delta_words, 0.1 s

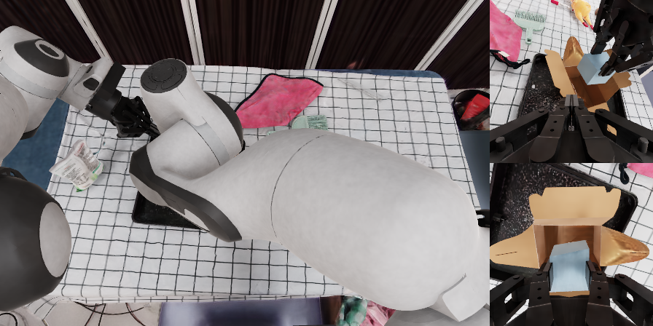R -109 689 282, 2 100 0, 97 -2 25, 36. L -216 669 355, 72 65 -24, -6 -28 -96, 1. Camera 853, 1 93 38, 100 -1 0

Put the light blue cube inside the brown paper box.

R down 45 away 1 tipaway 1 ccw 1 tipleft 1 close 36 L right 0 tipaway 0 close 1
